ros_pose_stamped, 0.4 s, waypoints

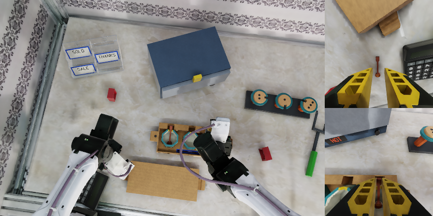R 346 -75 64, 69 -2 -72, 2 -100 4, 9. L 220 270 55, -2 0 -100, -87 49 2, 21. Camera 188 83 946, 24 3 -97, 13 -99 0
right_pose: {position: {x: 0.3457, y: -0.0753, z: 0.0640}, orientation: {x: 0.927, y: 0.014, z: 0.374, w: 0.015}}
right_gripper: {position: 0.0089}
left_pose: {position: {x: 0.2200, y: 0.2695, z: 0.0548}, orientation: {x: 0.507, y: -0.862, z: -0.005, w: 0.009}}
left_gripper: {position: 0.0212}

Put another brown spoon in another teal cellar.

right_pose: {position: {x: 0.3460, y: -0.0765, z: 0.0636}, orientation: {x: 0.927, y: 0.012, z: 0.374, w: 0.016}}
right_gripper: {position: 0.0219}
left_gripper: {position: 0.0218}
